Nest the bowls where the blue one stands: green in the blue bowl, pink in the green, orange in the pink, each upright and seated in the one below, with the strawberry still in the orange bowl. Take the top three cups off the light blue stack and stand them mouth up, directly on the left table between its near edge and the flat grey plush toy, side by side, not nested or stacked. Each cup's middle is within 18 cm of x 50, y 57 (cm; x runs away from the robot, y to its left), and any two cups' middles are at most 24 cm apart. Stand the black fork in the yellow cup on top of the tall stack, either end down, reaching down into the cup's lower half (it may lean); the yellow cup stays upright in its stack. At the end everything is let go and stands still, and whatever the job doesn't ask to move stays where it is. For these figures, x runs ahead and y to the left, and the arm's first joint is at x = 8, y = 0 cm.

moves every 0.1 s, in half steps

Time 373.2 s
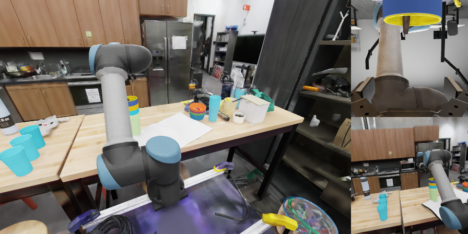C529 R432553445542511410591499542085

R498506501
hold
hold
hold
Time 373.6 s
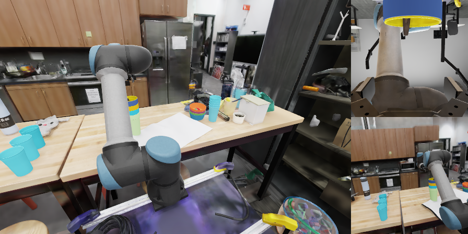C529 R432553445542510410591499542085

hold
hold
hold
hold
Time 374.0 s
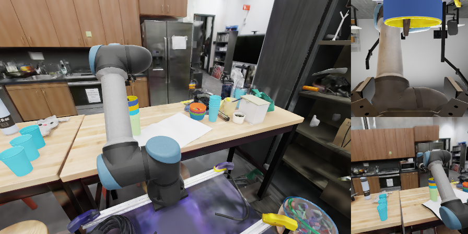C529 R432554445542510410591499542085

hold
hold
hold
hold
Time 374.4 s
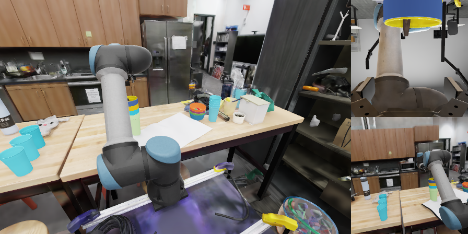C529 R432554445542510410591499542085

hold
hold
hold
hold
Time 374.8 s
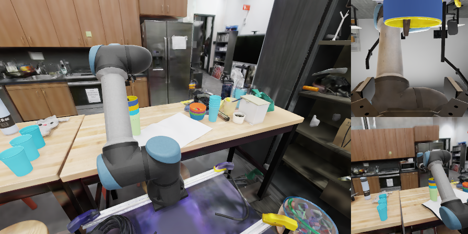C529 R432554445542510410591499542085

done
